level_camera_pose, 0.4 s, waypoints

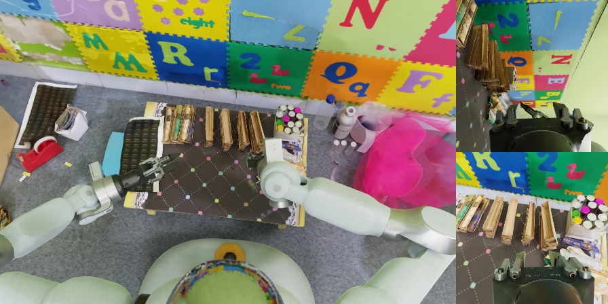R 95 1109 466, -13 81 58, 99 5 14, 42. L -138 1058 426, 89 2 45, 2 -100 1, 60. Camera 1249, 1 92 39, 100 -1 0
R524777367487581558599505514042 L465764357589502545502400501060

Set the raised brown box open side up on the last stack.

R535774361489582556598499520043
